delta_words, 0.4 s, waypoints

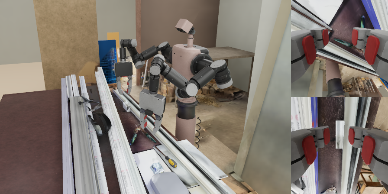R -175 734 2099, 3 100 -7, 93 0 37, 51. L 26 721 1419, -5 95 31, -84 -21 50, 61. Camera 866, 0 34 94, 100 0 0

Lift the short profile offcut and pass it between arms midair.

R down 9 near 1 tipnear 1 close 1 L left 1 away 1 tipaway 0 open 1
